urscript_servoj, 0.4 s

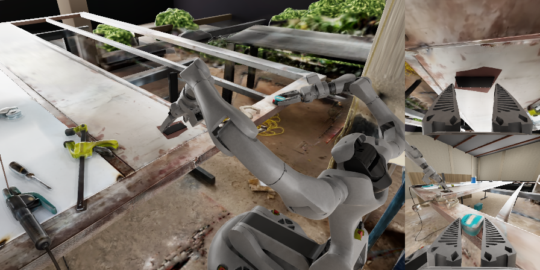R joints -116 -68 83 -110 67 -50 56, 462 -374 22, 73 61 -31, 64 -77 0, 65. L joints -71 32 125 -70 12 -58 -48, 669 175 22, 57 -5 -82, 8 100 0, 118. Camera -136 821 641, 58 -60 -55, -72 -70 0
servoj([-2.0161, -1.1820, 1.4486, -1.9188, 1.1641, -0.8705, 0.9729]) # right
rq_move(116) # right
servoj([-1.2325, 0.5664, 2.1860, -1.2282, 0.2159, -1.0103, -0.8313]) # left
rq_move(4) # left

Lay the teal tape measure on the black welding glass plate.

servoj([-1.9761, -1.2876, 1.4575, -1.8679, 1.2815, -0.9183, 0.9005]) # right
rq_move(170) # right
servoj([-1.2749, 0.5743, 2.1889, -1.1828, 0.1780, -1.0850, -0.8575]) # left
rq_move(0) # left
